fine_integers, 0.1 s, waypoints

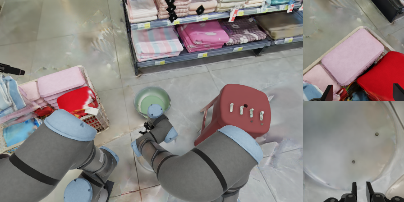R 429 45 146, 0 0 -100, 2 100 0, 17. L 373 678 604, 48 0 -88, 0 -100 0, 87. Camera 87 -38 1171, 47 14 -87, 28 -96 0
42901,4485,14620,386,31392,13,1746,37297,67768,60391,30411,61,7751,8705

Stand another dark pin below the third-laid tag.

42132,3620,3191,449,31382,32,1749,37309,67731,60408,30412,56,7753,8711
